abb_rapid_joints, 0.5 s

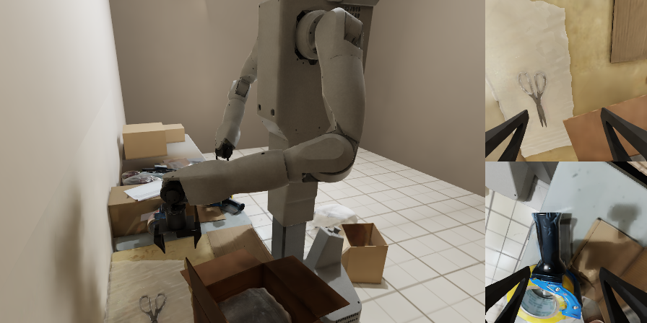R joints -2 -59 63 105 33 -20 46, 223 -241 97, -3 14 -99, 91 41 3, 89. L joints 23 38 -43 -79 -37 14 76, 542 251 187, -4 -9 -99, -98 17 2, 90. Torso joints -30. Base. Camera 638 1027 745, -34 -87 -34, -93 37 0
T_ROB_R: MoveAbsJ [-2.4,-59.0,62.9,105.1,33.1,-19.6,46.0], vmax, fine, tool0;
T_ROB_R: g_MoveTo 88.9;
T_ROB_L: MoveAbsJ [23.4,37.6,-43.1,-79.0,-36.8,13.6,75.9], vmax, fine, tool0;
T_ROB_L: g_MoveTo 89.8;
Set_torso [-30.0];
Set_base [0.0,0.0,0.0];

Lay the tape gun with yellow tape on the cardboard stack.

T_ROB_R: MoveAbsJ [-1.7,-59.3,62.9,103.4,33.1,-18.3,44.6], vmax, fine, tool0;
T_ROB_R: g_MoveTo 89.9;
T_ROB_L: MoveAbsJ [23.8,37.6,-42.9,-79.0,-36.8,13.5,75.8], vmax, fine, tool0;
T_ROB_L: g_MoveTo 89.7;
Set_base [-0.1,-0.1,0.0];
